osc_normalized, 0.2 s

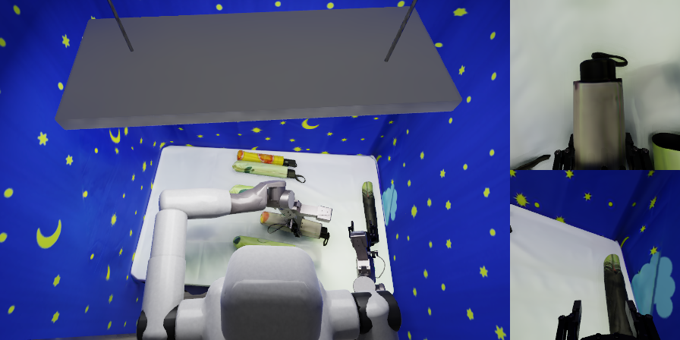R 299 -390 88, 93 -24 -29, -12 -92 38, 55. L 316 -170 47, -13 -37 -92, -95 30 1, 56. Camera -12 22 1142, 47 -2 -88, -6 -100 -1

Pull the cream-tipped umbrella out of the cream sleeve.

[0.079, 0.149, 0.044, -0.139, -0.008, 0.126, -0.59, 0.027, 0.024, 0.225, -0.002, -0.010, -0.011, -0.17]
